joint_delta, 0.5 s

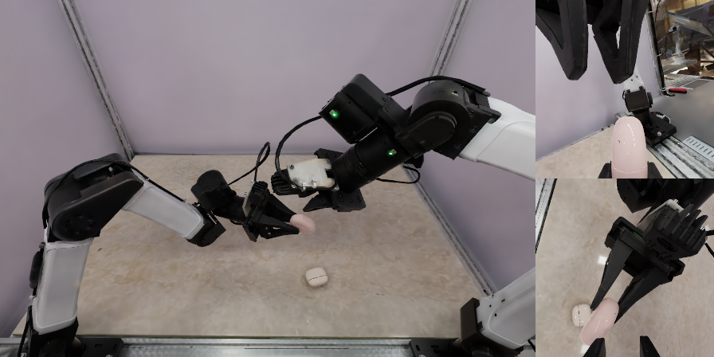R joints 63 84 95 -66 -1 -46, 166 -79 304, 24 52 -82, 90 20 39, 23. L joints -51 120 61 78 64 -3, 177 -60 226, -44 -89 14, -89 41 -22, 20. Camera -179 -11 642, 77 1 -64, 1 -100 -1

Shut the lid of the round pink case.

R499493534461498499499 L511423467202489828493
